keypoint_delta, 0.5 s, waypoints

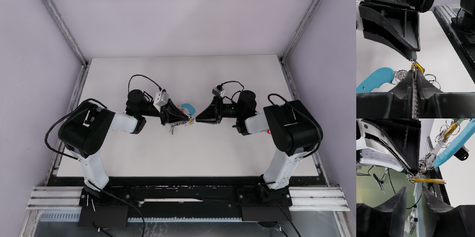R 66 695 395, -100 3 9, 4 98 19, 15. L 5 686 394, 99 -4 -15, -15 -3 -99, 2. Camera 853, -3 87 49, 100 3 0

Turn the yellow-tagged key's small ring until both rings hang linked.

R497491514501510461499489486 L502499497501501505499500497
